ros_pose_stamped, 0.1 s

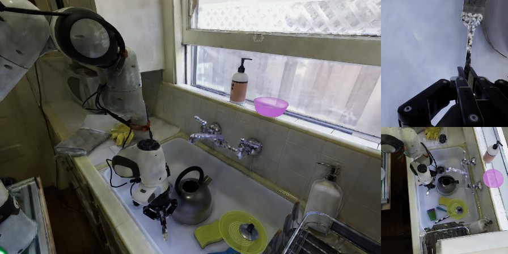R 406 -113 -107, 2 -10 -99, 89 -45 7, 11. Camera 173 -534 559, 58 67 -47, 76 -65 1
pose: {position: {x: 0.4064, y: -0.1130, z: -0.1070}, orientation: {x: 0.852, y: 0.521, z: -0.017, w: 0.051}}
gripper: {position: 0.0105}

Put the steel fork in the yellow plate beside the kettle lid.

pose: {position: {x: 0.4062, y: -0.1119, z: -0.1032}, orientation: {x: 0.851, y: 0.523, z: -0.015, w: 0.049}}
gripper: {position: 0.0000}
